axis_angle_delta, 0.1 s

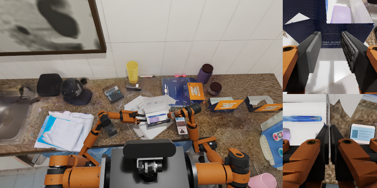R 434 -194 120, 38 7 -92, 17 -98 0, 2. L 419 -3 116, 15 -80 -58, -98 -19 0, 29. Camera -83 21 1257, 53 -1 -85, -3 -100 -1

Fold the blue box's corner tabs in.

right position: 0.0 0.0 0.0; rotation: -0.13 -0.48 0.87 0.1; gripper: 0.0
left position: 0.2 1.1 0.6; gripper: 6.9
